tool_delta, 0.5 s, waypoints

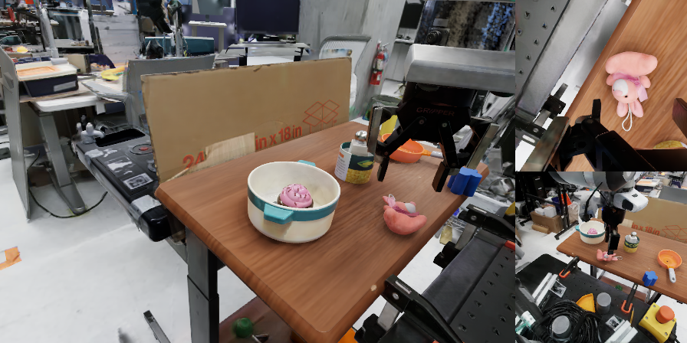R 224 198 360, 0 100 -1, -96 0 27, 70. Camera 264, 3 48 88, 100 -6 0

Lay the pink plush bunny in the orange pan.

R499502536500499495499
